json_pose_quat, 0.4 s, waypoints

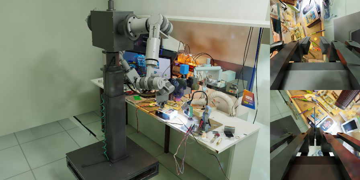R 340 -247 137, 43 43 -79, 83 -52 17, 3. L 343 15 194, 42 -34 -84, -88 8 -47, 26. Base. Camera -858 -1524 907, 55 76 -34, 81 -59 0
{"right": {"position": [0.340, -0.247, 0.137], "rotation": [0.081, -0.815, -0.480, -0.314], "gripper": 0.003}, "left": {"position": [0.343, 0.015, 0.194], "rotation": [0.051, -0.620, 0.732, -0.277], "gripper": 0.026}, "base": [0.000, 0.000, 0.000]}

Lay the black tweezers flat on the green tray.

{"right": {"position": [0.349, -0.075, 0.158], "rotation": [0.063, -0.635, -0.664, -0.389], "gripper": 0.000}, "left": {"position": [0.342, 0.015, 0.194], "gripper": 0.025}, "base": [0.000, 0.000, 0.001]}
